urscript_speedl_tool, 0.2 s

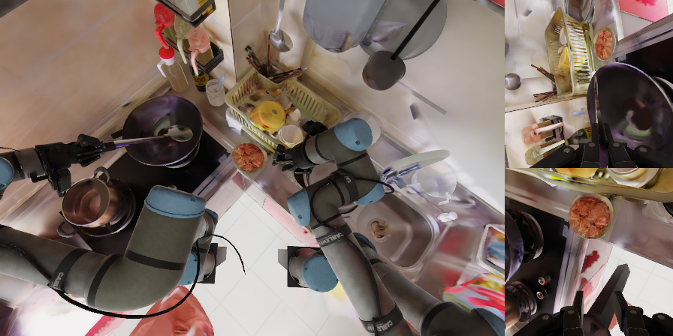R 91 763 240, -44 90 5, 82 42 -39, 36. L -444 701 283, 66 59 46, -48 81 -34, 6. Camera 1095, 0 96 29, 100 0 0

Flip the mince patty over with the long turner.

speedl(in_tool([0.000, 0.000, 0.000, 0.00, 0.00, 0.00]), a=5) # right
rq_move(149) # right
speedl(in_tool([-0.213, 0.477, 0.093, 0.52, -0.21, -0.09]), a=5) # left
rq_move(255) # left
